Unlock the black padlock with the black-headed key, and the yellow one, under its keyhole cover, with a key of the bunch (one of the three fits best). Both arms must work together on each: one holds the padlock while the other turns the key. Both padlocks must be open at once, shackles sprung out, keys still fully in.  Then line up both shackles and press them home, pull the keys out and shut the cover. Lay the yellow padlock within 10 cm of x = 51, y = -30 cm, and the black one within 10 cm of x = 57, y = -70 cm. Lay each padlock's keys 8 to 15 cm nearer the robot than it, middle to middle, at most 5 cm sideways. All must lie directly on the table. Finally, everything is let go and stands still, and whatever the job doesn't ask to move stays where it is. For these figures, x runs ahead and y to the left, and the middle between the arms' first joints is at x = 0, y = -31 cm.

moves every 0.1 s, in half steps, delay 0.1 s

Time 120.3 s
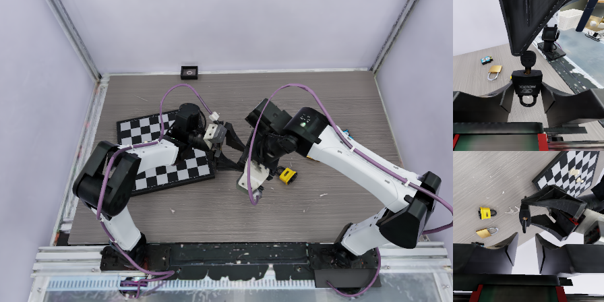C560 R515680353461591516416458533039 L512694355594506466466506406053

R492530499
R496526497496500499461
R497524495496500499461
R499524496496498499476
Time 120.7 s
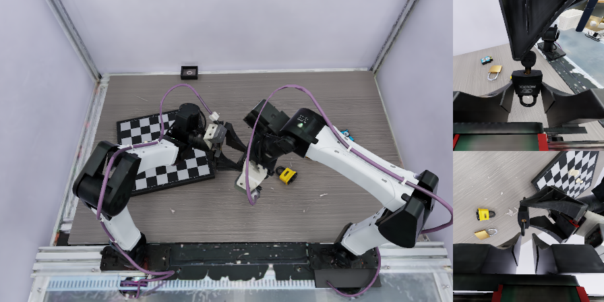C560 R515682354461591516416458533015 L512694355594506467466506406053

R494518497
R494520497
R494516497
R496510497 L502496500
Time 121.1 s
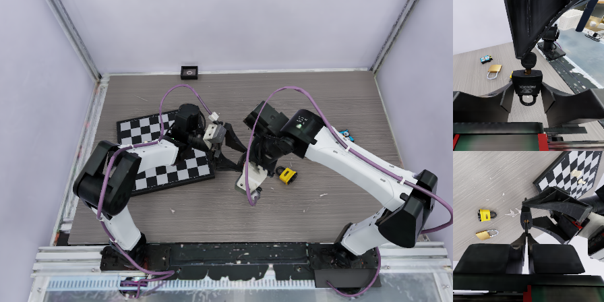C560 R515683354462591515415459533005 L512695355594506467466505406053

R496506497 L502492502
R496508497 L501492504
R496510497 L501494504502498500490
R494512497 L502492502
